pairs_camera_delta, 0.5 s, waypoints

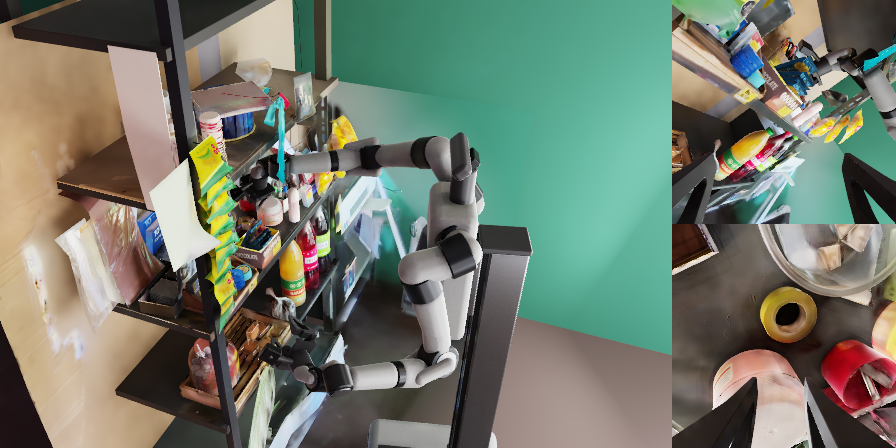R -263 -65 2065, -20 67 71, -68 -62 40, 30. L -137 275 1654, -43 -63 64, 57 -74 -35, 81. Base. Camera 1197, 0 -83 -56

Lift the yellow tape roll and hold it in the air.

R: position x=-14 y=+44 z=+21 rotation rx=-0.1 ry=+0.4 rz=+0.4 grip=-1 | L: position x=+0 y=+0 z=+0 grip=-1 | base forward=+0 left=+0 turn_left=+0.0
